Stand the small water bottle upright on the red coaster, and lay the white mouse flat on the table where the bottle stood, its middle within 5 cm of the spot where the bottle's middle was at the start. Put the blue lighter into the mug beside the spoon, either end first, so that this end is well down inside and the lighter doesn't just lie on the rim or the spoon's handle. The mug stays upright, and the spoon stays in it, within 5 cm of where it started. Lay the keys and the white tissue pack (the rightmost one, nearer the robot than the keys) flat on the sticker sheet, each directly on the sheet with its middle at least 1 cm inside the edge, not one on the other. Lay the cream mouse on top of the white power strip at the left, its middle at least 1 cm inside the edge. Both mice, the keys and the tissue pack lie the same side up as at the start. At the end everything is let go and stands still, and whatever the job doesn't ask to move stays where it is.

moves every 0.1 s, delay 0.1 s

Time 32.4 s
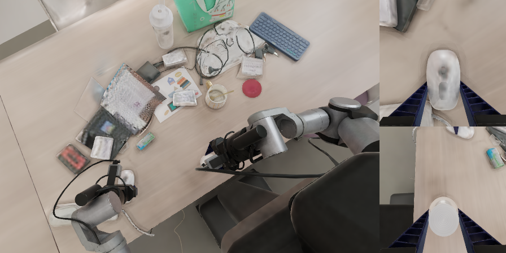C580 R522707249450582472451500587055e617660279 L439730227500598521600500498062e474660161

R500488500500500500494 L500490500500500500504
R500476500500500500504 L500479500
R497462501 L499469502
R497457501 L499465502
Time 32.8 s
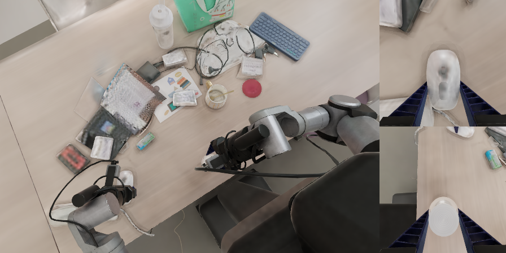C580 R523701249451583472451501587055e615659280 L439725226501598520600500498062e472659160

R496472501 L498477503e489488495
R497490501 L499492503e493492496
hold
hold
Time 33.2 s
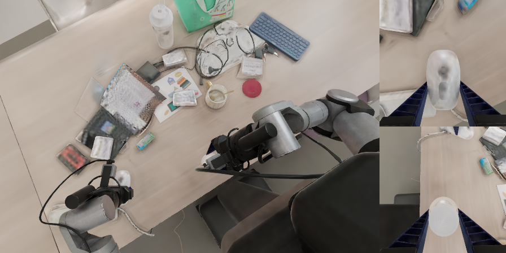C580 R522693249451582472451500587055e612657283 L439717227500598520600500498062e469656159

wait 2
R507499512500503500500 L513500504
R514499524500507500500 L524500508
R518501530500510500500 L530501510
R518501529500510500500 L529500509e499497496
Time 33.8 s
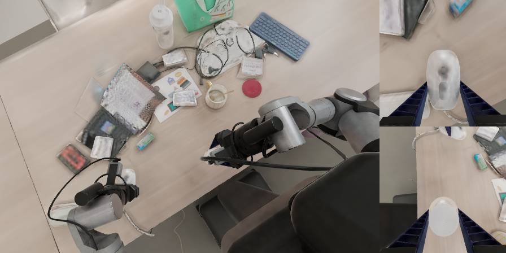C580 R525692255448582475456500590055e617656284 L445718229500598521600500499062e471657159

R519501529500509500500 L530500509e496495495
R519500530500509500500 L529500508
R519501530500509500500 L530500509
R519501530500510500500 L530499510500502500500
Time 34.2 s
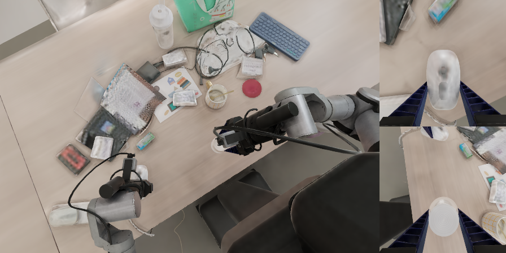C580 R533692267445582482469500595055e629653283 L457718232500598520600500499062e471657158

R519501529500510499500 L530499511e495497504
R519501529500509499500 L530499511e492495505
R519501530500509500500 L529499510
R520501531500510500500 L529499510
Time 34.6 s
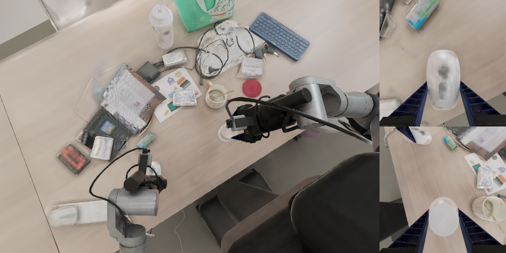C580 R540692278443582489482500598055e639649281 L469718235500598520600500498062e471658161

R519501531500510499500 L530499511
R519501531500510499500 L530499511501502500500e495499512
R519501531500510500500 L530499511e491497514
R520502531500509500500 L528499509
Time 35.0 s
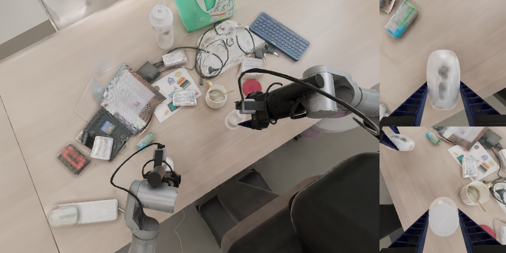C580 R547692291442582497495500600055e647645279 L482718239501598521600500497062e472660165

R520502531500509499500 L530499510
R520501531500510499500 L530499511
R520501530500510500500e513487497 L530499511e496500522
R520501530500510499500e512488497 L530499511500502500500e493497524
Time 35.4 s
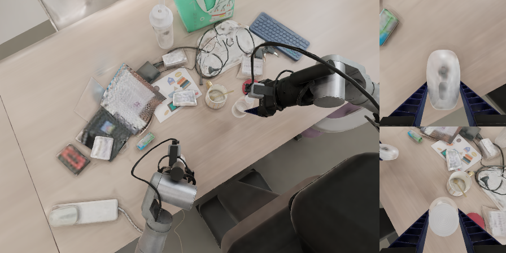C580 R555692303442582505509500600055e652642276 L494718243501598521600500497062e474663172

R521502531500510499500 L528499510500503501500
R520501530500509500500 L529500510
R520501530500509499500 L529500510e503502525
R520501531500510499500 L529500510e500498527
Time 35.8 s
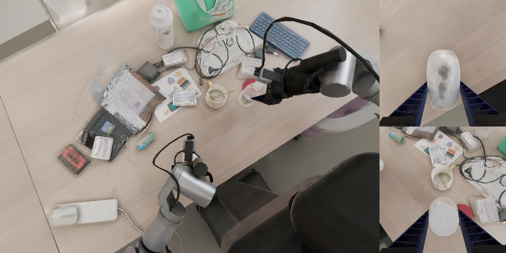C580 R562692315444582512522500598055e656638275 L506718247501598521600500496062e475664181

R520502531500510500500 L527501510
R520504530500510500500 L528503510500502500500
R517513526500508499500 L525511508
R515522522500507499500 L520518507e503498517
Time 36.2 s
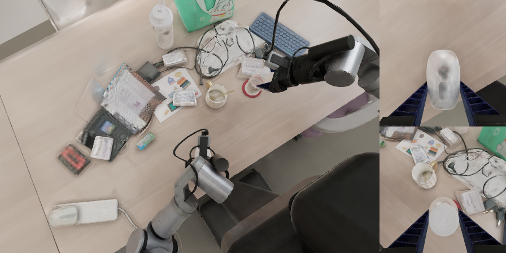C580 R570693327446582520535500594055e657638274 L518719250501598521600500494062e478665190

R509527511500504500500 L512522504e496495512
R505529504 L503522503
R503524500 L500519500
R502518499 L500515499
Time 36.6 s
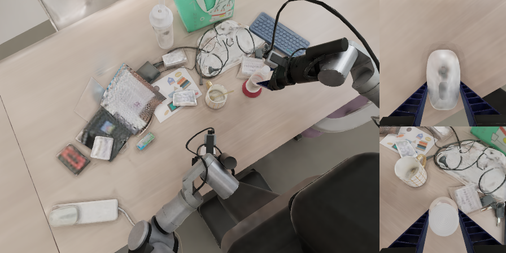C580 R573703331447581523539500592055e656641272 L523727252501598521600500494062e478665193

R501510500500501499517 L500508500500500500517e497497502
R501505499499501499517 L499503500500500500517e496497504
R501501500499500500511 L497500501500501501511
hold
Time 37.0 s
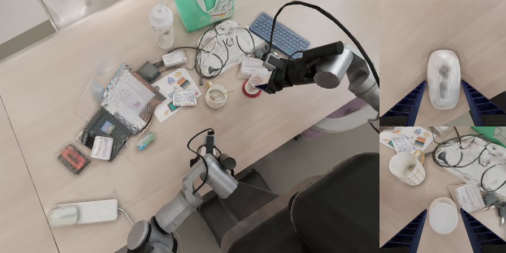C580 R573706331447582523540500592070e655643271 L523730252502598521600500494077e478664193

R502501500
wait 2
R508490498 L500491500
R514479495 L500483500
R519470492 L501473502
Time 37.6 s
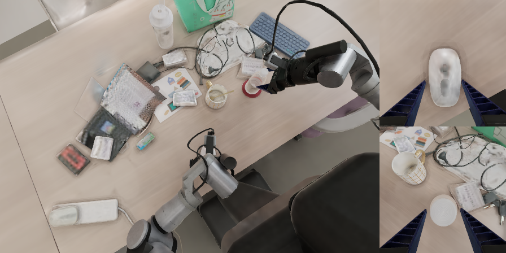C580 R575703330447582522540501592071e657640271 L523728251501598520600501493078e477664194

R522466490 L501469502
R524464490e523469489 L501466503e487484520
R524465491e520471487 L502466503e485481523
R514480495 L499479503
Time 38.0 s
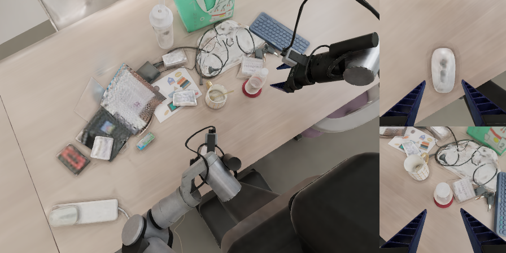C580 R583689327447582522540501592071e665631267 L523716251501598520600500494078e475661199

R505494498 L500493503
hold
hold
hold
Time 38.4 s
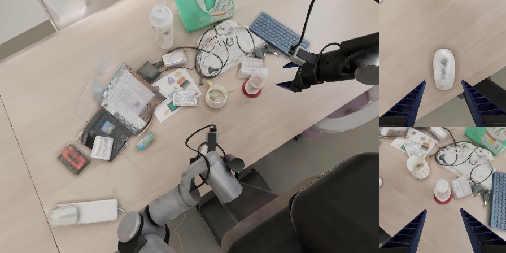C580 R586686326447582523540500592071e667628265 L523712252501598520600500493078e472657202

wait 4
R503506510500501500494 L488500505498504500494
R505513519500503500494 L476500510495508500494
R507516524500505500488 L467500515495508502488e477472511
R506517524500505500488 L468500515495509502488e477469512
R506517524500505500488 L467500514495510502488
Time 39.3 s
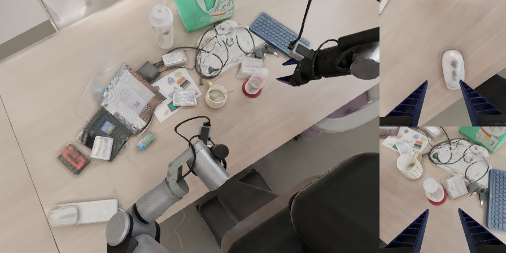C580 R588691333449582525543500590059e665630267 L514712256503599514598500481066e467651204

R506517524500504500488 L468501514495509502490
R506517524500504500488 L468501514495509502494
R506517524500505500488 L468501514495509502500e491477512
R506517524500505501488 L467501514495509502500e492476513
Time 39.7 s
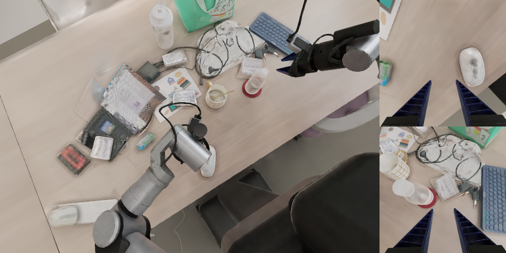C580 R591697343450582528549499587042e662633271 L502712261503600506594499466054e463643208

R506517524500505501491 L466500514495509503500
R507517524499505500500 L468501513495509503500
R506517524499504500500 L469501513495509503500
R506517524500504500500 L470501513495509503500
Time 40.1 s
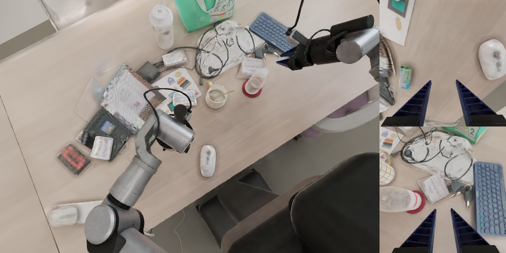C580 R594704353452582531554500584032e657637275 L489712267500600499588500452054e461636213

R506517523500505500500 L469501513495509504500
R506517524500505500500 L469502512495509504500
R506517524500505500500 L469503512495510504500e507488516
R503511514499503500500 L481502507497505502500e504490511
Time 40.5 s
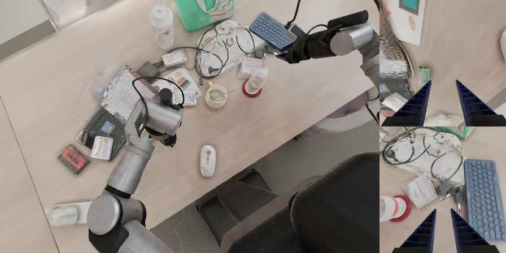C580 R597710362454582534559499581032e651640279 L476713272494600493579500439054e463632219

R503509511499502500500 L484503506498504502500
R503510513500502501500 L483506506497506502500
R503511513500503501500 L481506507497505503500
R501507508 L488504504499502502500
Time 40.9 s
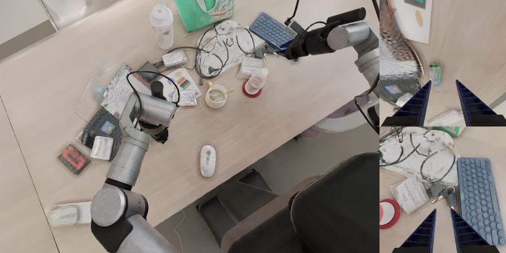C580 R599714368455582536562500579032e647641282 L469714276491599490573500432054e466630223

R500506507 L493506502499501501500
R501507507500501500500 L494509501499502501500
R501507507499502500500 L495509501
R500505506 L496507501499501501500
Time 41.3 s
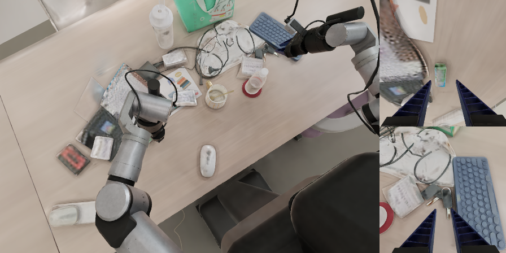C580 R600716371456582537563500577032e643642284 L466717277489599489571500430054e468630225

R500504505500501500500 L496507500
R500505503 L496506500
R500505503 L496506501499501501500
R500505504500501500500 L497506501
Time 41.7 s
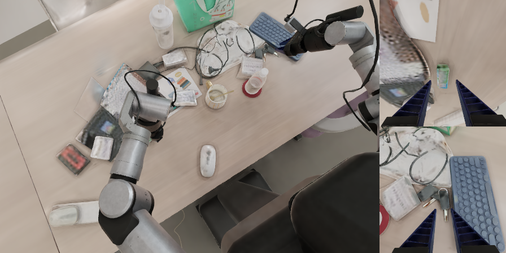C580 R600717373456582537564500577032e641642286 L464719278488599488570500429054e469631226

R499504503 L498504500
R499503501 L498502499
hold
R499501499
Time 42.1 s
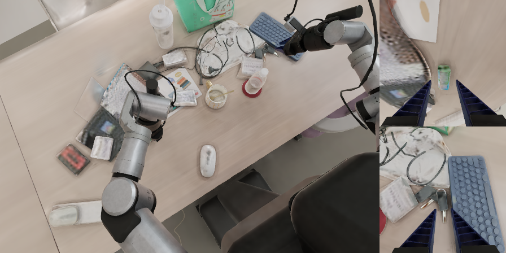C580 R600718375456582538565500576032e640642286 L464720278488599488570500429054e470632227

R498501499
R499502499
hold
hold
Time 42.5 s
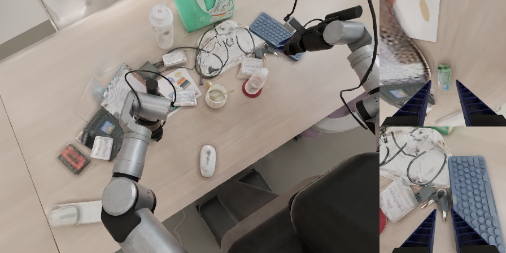C580 R600718374456582538565500576032e639642287 L463720278487598488570500429054e470632227

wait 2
R496508504 L500507498500502500492
R491517509 L499514496500504500492
R492518506 L499517495500503500494
R498515503 L500515497
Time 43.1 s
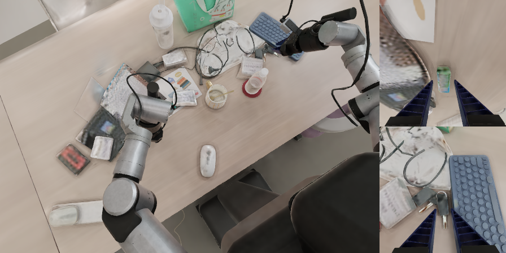C580 R598723376456582537564500576031e635643288 L463724277487598489568501426046e470633226

R501513501 L500513498
R499511500 L500511499
R499509500 L499509500
R500509500 L500507500
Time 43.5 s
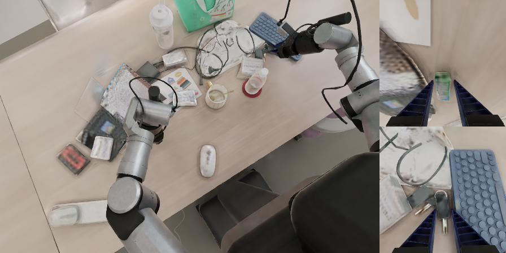C580 R598728377457582537565499576031e630644290 L463729276487598489567501426045e472636226

R499505501500501500492 L500503499500500500492
R500501501499501500492 L500501499500500500492
R500499501500500500484 L499500500500500500484
R499499500500500501484 L499500500500500500484
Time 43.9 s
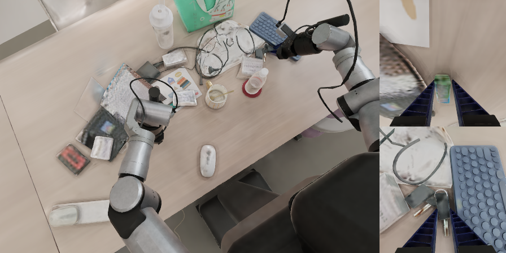C580 R598730377457582537565500576026e628644291 L463730276487598489567501426035e473636226

R499499500500500501485 L500500500500500500484
R500499500500500501492 L500500501500500500484
R500499500500500500492 L500500500500500500492
R500500500500500500492 L500500500500500500492
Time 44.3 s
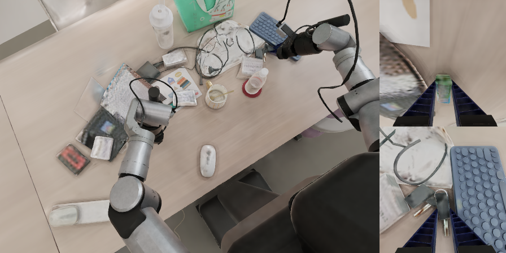C580 R598730377456582537565500576025e629644291 L463730276487598489567501426032e472636226

R500488500 L501488500500500500492
R500475500 L500477500
R501463502 L500466503
R501459501 L501461503
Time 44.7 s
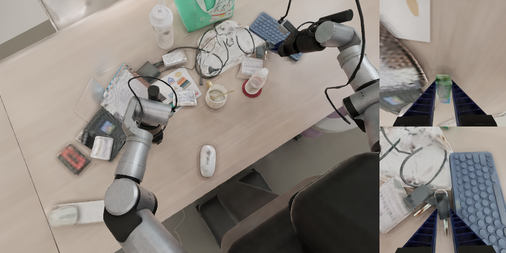C580 R598723376456582537566501575025e633643289 L463725275487598488567500426032e470634225

R501474501 L501475503
R501491501 L501491503
hold
hold
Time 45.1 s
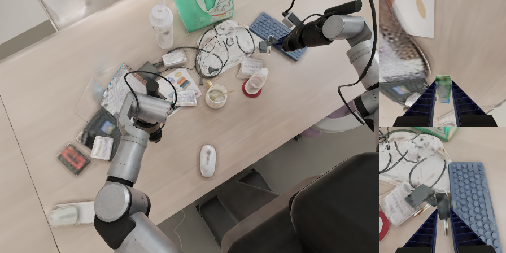C580 R598715377456582537565500576025e638641289 L463717276487598489567501426032e467630224

hold
L510488507504499495490
L521477513509497491490
L525470518512496489490
L528469518513497488490
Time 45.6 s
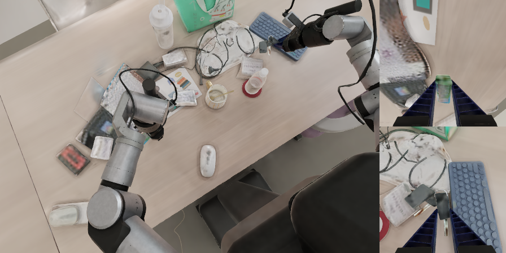C580 R598715377456582537565500576025e638641289 L469711280495600496570500428032e464628222

L526471518513496489490
L526475516512496489490
L526480515512497490490
L525482516512497490490
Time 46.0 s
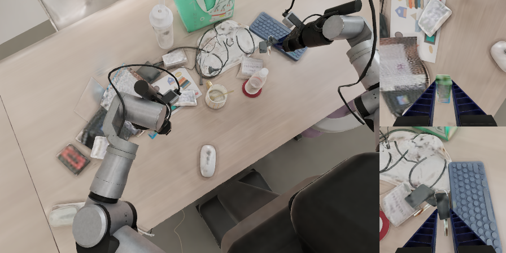C580 R598715377456582537565500576025e638641289 L480699287511598514574501433032e459627216

L527484516512497489490
L527485517513496490490
L528489516514496490490e498518484
L528490516515497489490e501522483
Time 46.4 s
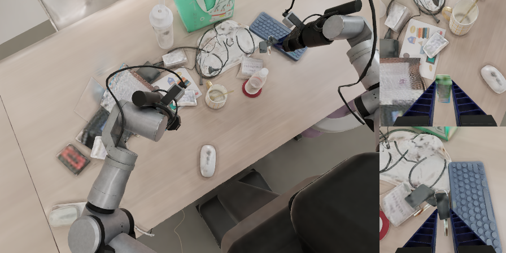C580 R598715377456582537565500576025e638641289 L491693294524591533578502437032e457629210

L529493516515496489490
L530494518515496490490
L532496517515497490490
L530497517515496489490
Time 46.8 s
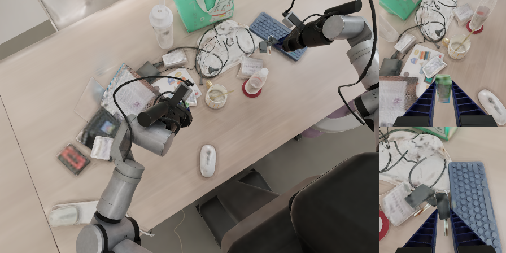C580 R598715377456582537565500576025e638641289 L502690301535577554582503443032e458638204

L530498516515496490490
L530497516515496490490
L531497516515496490490
L529497517516496491490
